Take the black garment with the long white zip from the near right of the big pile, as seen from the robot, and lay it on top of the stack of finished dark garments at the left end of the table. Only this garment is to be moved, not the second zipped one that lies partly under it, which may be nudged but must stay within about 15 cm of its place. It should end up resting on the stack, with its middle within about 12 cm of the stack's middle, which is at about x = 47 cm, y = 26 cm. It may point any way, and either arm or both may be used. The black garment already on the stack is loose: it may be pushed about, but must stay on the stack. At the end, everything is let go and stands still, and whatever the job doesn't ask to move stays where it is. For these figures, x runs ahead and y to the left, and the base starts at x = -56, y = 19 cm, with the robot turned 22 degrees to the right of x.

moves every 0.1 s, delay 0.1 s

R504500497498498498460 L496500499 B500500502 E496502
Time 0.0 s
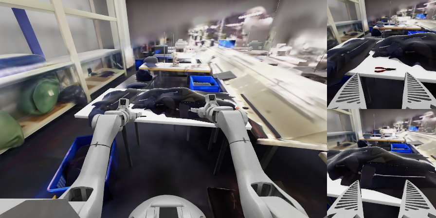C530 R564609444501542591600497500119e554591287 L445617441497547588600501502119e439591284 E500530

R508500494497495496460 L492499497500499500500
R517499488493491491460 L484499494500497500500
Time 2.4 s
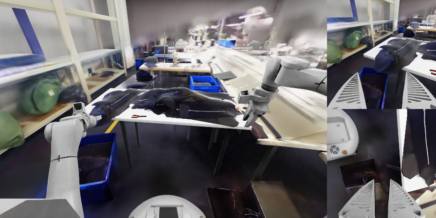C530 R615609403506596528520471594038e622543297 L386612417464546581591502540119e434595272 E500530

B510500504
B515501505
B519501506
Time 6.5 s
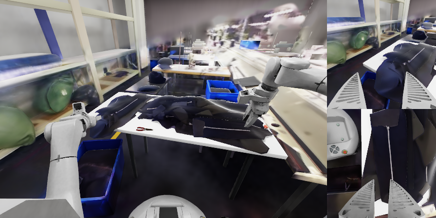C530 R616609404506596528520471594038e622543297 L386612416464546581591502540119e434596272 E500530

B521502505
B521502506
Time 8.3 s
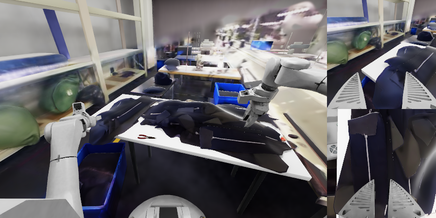C530 R616609403506596528520471594038e622543297 L386612416464546581591502540119e434596272 E500530

B522502506
B522502506
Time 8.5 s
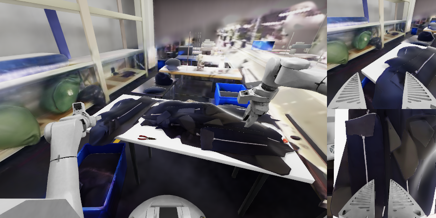C530 R616609403506596528520471594038e622543297 L386612416464546581591502540119e434596272 E500530

B522502506
B522502506
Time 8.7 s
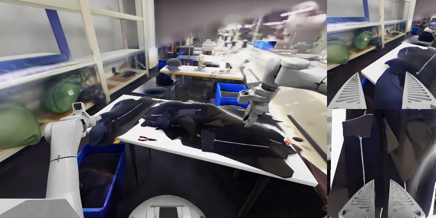C530 R616609403506596528520471594038e622543297 L386612416464546581591502540119e434596272 E500530

B517502504
B512502502
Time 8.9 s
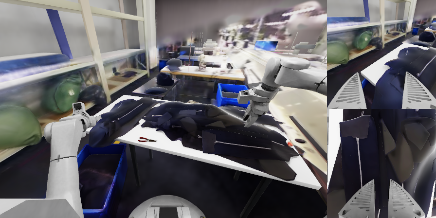C530 R616609403506596528520471594038e622543297 L386612416464546581591502540119e434596272 E500530

B507502501
hold
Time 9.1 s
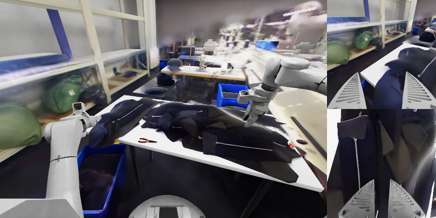C530 R616609403506596528520471594038e622543297 L386612416464546581591502540119e434596272 E500530

hold
hold
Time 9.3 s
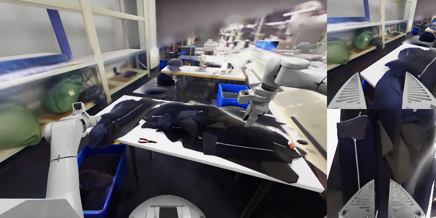C530 R616609403506596528520471594038e622543297 L386612416464546581591502540119e434596272 E500530

hold
R500509501499499501500
R500517501498499501500
R498529500496498501500
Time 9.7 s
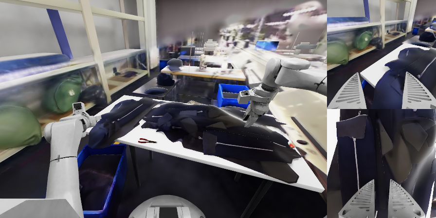C530 R616611404506596528519471594038e622543297 L386612416464546581591502540119e434596272 E500530

R497537501495497502500e493502508
R497535501496497502500e494500508
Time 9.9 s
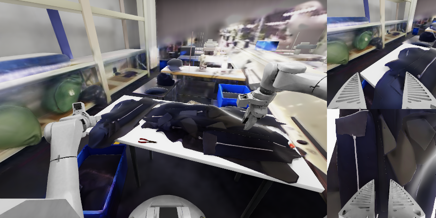C530 R616618403505597524518475595038e620544298 L386612416464546581591502540119e434596272 E500530

R499520506498498501500
R498517503
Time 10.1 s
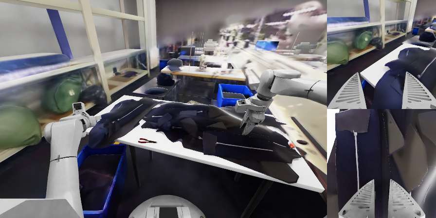C530 R616624404504597522516478596038e619544300 L386612416464546581591502540119e434596272 E500530

R497515501
R497512500
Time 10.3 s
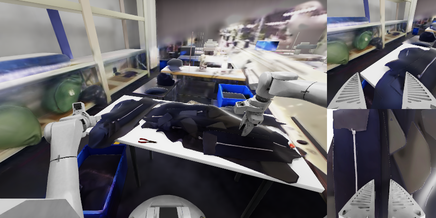C530 R616627404504598521516478596038e618545301 L386612416464546581591502540119e434596272 E500530

R497510499e501495502
R497508499e502492501
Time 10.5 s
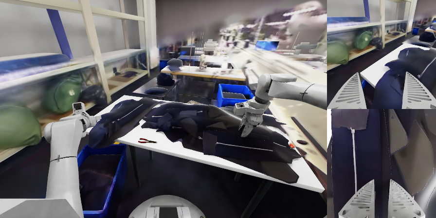C530 R616629404504598521515479597038e618546301 L386612416464546581591502540119e434596272 E500530

R500500500500500500500 B500500500
hold
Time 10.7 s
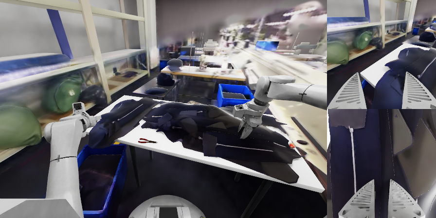C530 R615629404504598521515479597038e618545301 L386612416464546581591502540119e434595272 E500530

R500501498
hold
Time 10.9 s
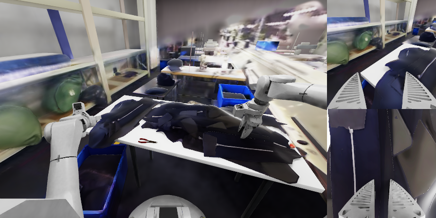C530 R615630403504598520515479597038e618545301 L386612416464546581591502540119e434595272 E500530

R501499501500501500490
R501499501501501500490
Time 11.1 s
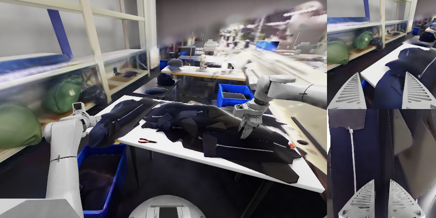C530 R615630403503598520515480597036e618545301 L386612416464546581591502540119e434595272 E500530

R501500500501501500480
R501501498501501500486
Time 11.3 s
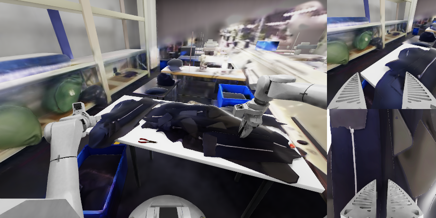C530 R615630403504598520515479597024e619545300 L386612416464546581591502540119e434595272 E500530

R501501498500501501480e504494498
R500501499500501501486e503494500
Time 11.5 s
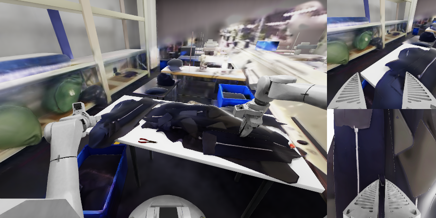C530 R615630402504598520515479597013e619544300 L386612416464546581591502540119e434595272 E500530

R501496504501501500488
R499498502500500500488
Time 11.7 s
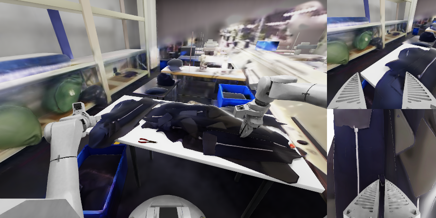C530 R616630402503598521515479597012e620543299 L386612416464546581591502540119e434595272 E500530

R500500501500500500488
hold
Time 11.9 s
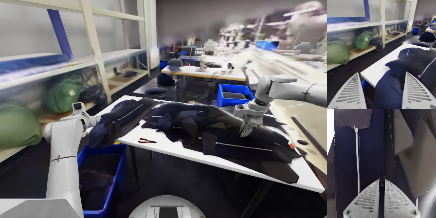C530 R616630402503598521515479597012e620543300 L386612416464546581591502540119e434595272 E500530

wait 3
R498497499
R497493498
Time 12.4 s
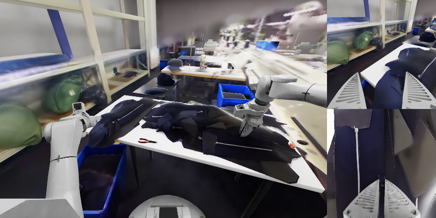C530 R615630402503598521515479597012e620543300 L386612416463546581591502540119e434595272 E500530

R495485496
R493478496
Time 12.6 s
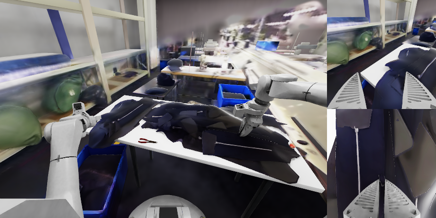C530 R614628402503598521515479597012e620542299 L386612416463546581591502540119e434595272 E500530

R491474497
R490472499e505481500
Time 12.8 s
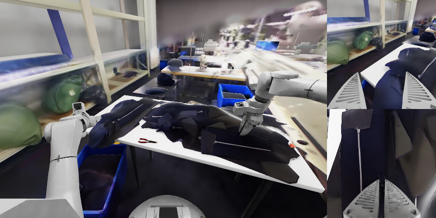C530 R612624400503598520515480597012e621541299 L386612416463546581591502540119e434595272 E500530

R489471500e504479502
R488465506
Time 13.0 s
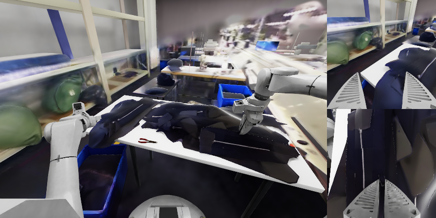C530 R609618399504598520515480597012e622537299 L386612416463546581591502540119e434595272 E500530

R486469504
R485474501
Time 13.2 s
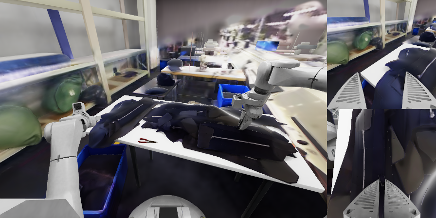C530 R607614399503598520515479597012e622535299 L386612416463546581591502540119e434595272 E500530

R484474504
R484474505502499500490e500480505
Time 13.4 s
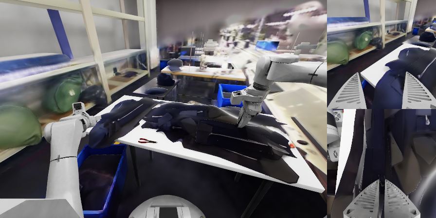C530 R604609399503598520515480597012e622533300 L386612416463546581591502540119e434596272 E500530

R483472507504497500490e502477501
R482464512506496499490
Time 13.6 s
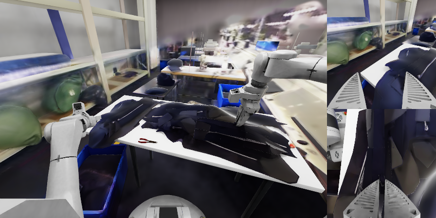C530 R601606399503598521514479597012e622530301 L386612416463546581591502540119e434595272 E500530

R477463513507495499490
R473464512507494499490
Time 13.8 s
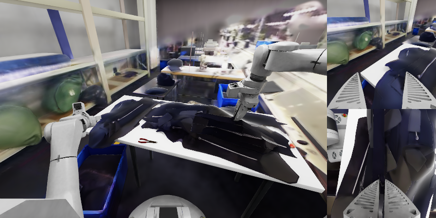C530 R595597402503597526509474596012e622526301 L386612416463546581591502540119e434596272 E500530

R467458519508493499490
R463455524509491498490e492474512
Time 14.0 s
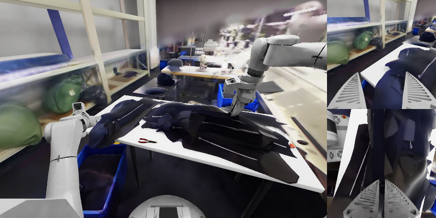C530 R591592404502596530506470595012e622524302 L386612416463546581591502540119e434596272 E500530

R459456531509490498490e487471516
R456450538511490499490
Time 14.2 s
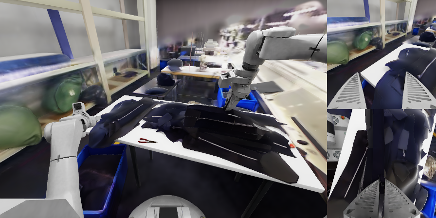C530 R583585408501594535500465594012e620519305 L386612416463546581591502540119e434596272 E500530

R456458542510490499490
R456465544510490499490
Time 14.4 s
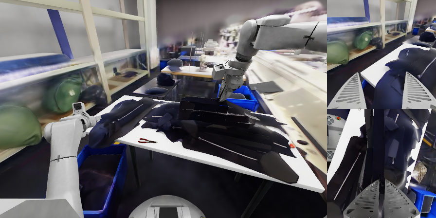C530 R575575416499591541493459591012e616515308 L386612416463546581591502540119e434596272 E500530

R458471549510490498490
R461476551509489498490e469488524
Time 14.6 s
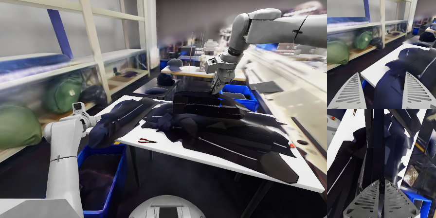C530 R565567427496587549485451586012e610513314 L386612416463546581591502540119e434596272 E500530

R467484546507491498490e471491521
R472484541507492499490
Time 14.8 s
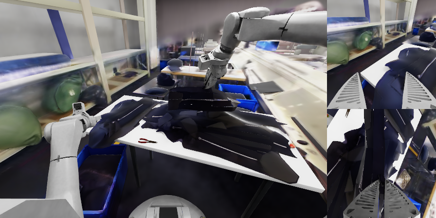C530 R560565434494585552480448583012e605512317 L386612416463546581591502540119e434596272 E500530

R480491529505494499490
R488497519503497499490
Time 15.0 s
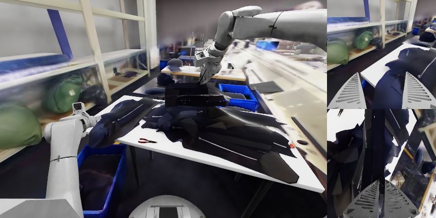C530 R555562442492583556476444579012e600511320 L386612416463546581591502540119e434596272 E500530

R493498510
R496499504
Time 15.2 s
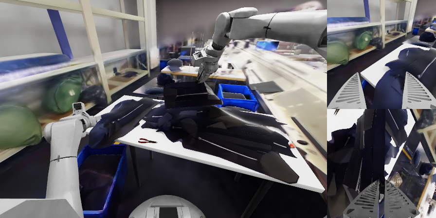C530 R553562445492582557475443578012e598511322 L386612416463546581591502540119e434596272 E500530

R499499502
R499499502
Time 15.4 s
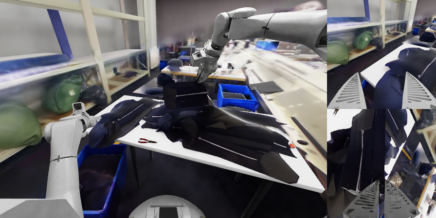C530 R553562445492582557475443578012e597511322 L386612416463546581591502540119e434596272 E500530

R499498501
R499498501
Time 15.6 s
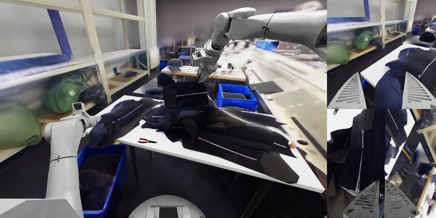C530 R553562445492582557474443578012e597511322 L386612416463546581591502540119e434596272 E500530

hold
hold
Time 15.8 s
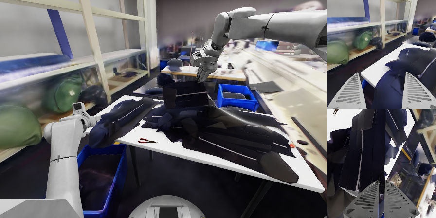C530 R552562445492582557474443578012e597511322 L386612416463546581591502540119e434596272 E500530

hold
hold
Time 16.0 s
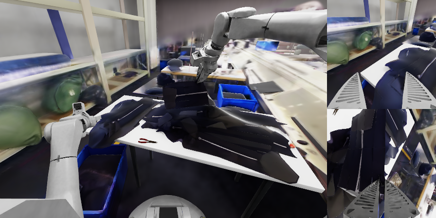C530 R552562445492582557474443578012e597511322 L386612416463546581591502540119e434596272 E500530

hold
B505501506
B509503512
B514504516
B517505519
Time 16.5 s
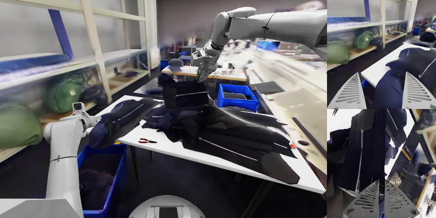C530 R552561445492582557474443578012e597511322 L386612416463546581591502540119e434596272 E500530

B519506520
B520506520
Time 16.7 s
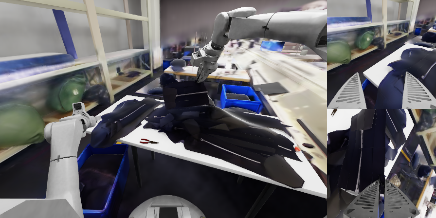C530 R552561445492582557474443578012e597511322 L386612416463546581591502540119e434596272 E500530

B520507520
B521507520
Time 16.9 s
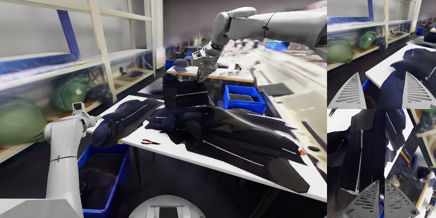C530 R552561445492582557474443578012e597511322 L386612416463546581591502540119e434596272 E500530

B521507520
B521507520
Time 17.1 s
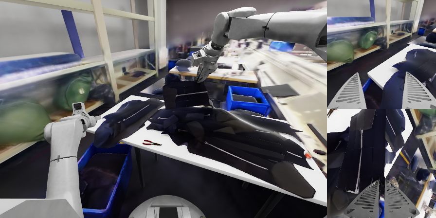C530 R552561445492582557474443578012e597511322 L386612416463546581591502540119e434596272 E500530

B521507520
B520507520
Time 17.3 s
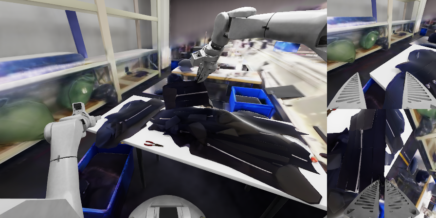C530 R552561445492582557474443578012e597511322 L386612416463546581591502540119e434596272 E500530

B520507520
B520507520
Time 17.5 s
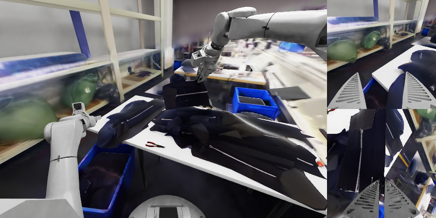C530 R552561445492582557474443578012e597511322 L386612416463546581591502540119e434596272 E500530

B520507520
B521507520
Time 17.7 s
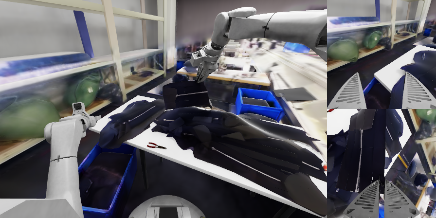C530 R552561445492582557474443578012e597511322 L386612416463546581591502540119e434596272 E500530

B521507519
B521506519
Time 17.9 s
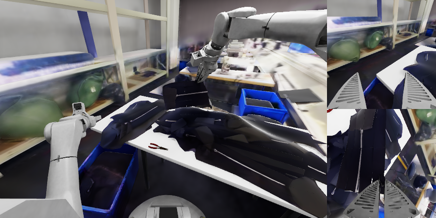C530 R552561445492582557474443578012e597511322 L386612416463546581591502540119e434596272 E500530

B521506520
B521506520
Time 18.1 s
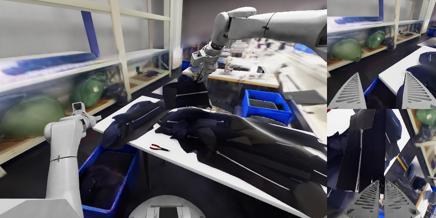C530 R552561445492582557474443578012e597511322 L386612416463546581591502540119e434596272 E500530

B521507520
B521507520
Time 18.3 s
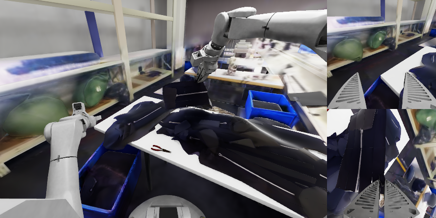C530 R552561445492582557474443578012e597511322 L386612416463546581591502540119e434596272 E500530

B521507520
B520507520
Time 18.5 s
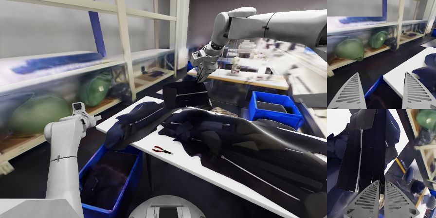C530 R552561445492582557474443578012e597511322 L386612416463546581591502540119e434596272 E500530

B520507520
B520507520
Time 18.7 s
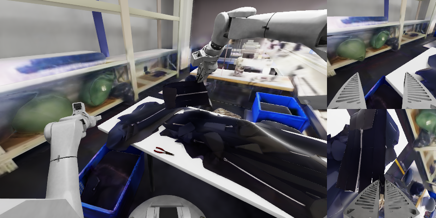C530 R552561445492582557474443578012e597511322 L386612416463546581591502540119e434596272 E500530

B521506520
B521506520
